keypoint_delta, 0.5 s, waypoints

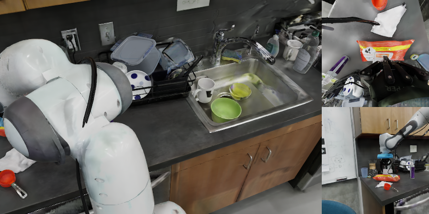R -478 733 687, 9 97 24, -95 1 32, 0. Camera 881, 1 70 71, 100 -2 0

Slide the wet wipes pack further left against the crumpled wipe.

R539506521541503465463504505
